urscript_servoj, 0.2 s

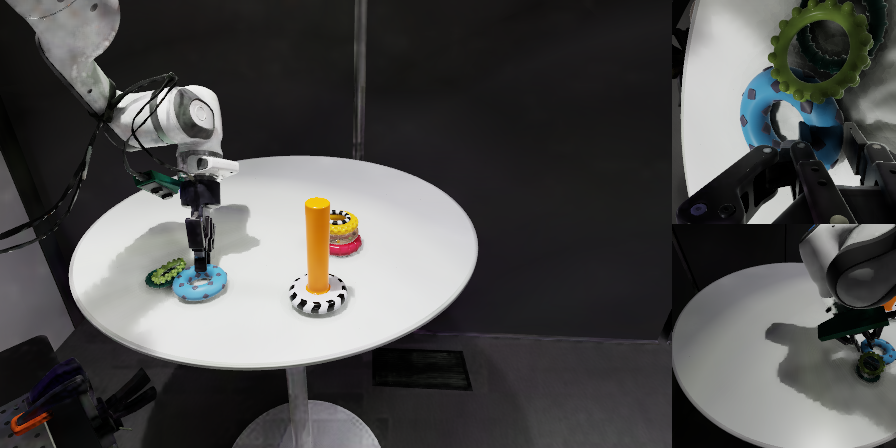R joints 29 35 -2 -105 -13 108 75, 460 179 22, -36 -44 -82, 52 64 -57, 30. Camera 186 -479 482, 61 63 -49, 72 -70 -1
servoj([0.5054, 0.6178, -0.0270, -1.8337, -0.2235, 1.8870, 1.3080])
rq_move(169)

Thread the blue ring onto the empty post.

servoj([0.4934, 0.6037, -0.0325, -1.8346, -0.2345, 1.8788, 1.2851])
rq_move(227)
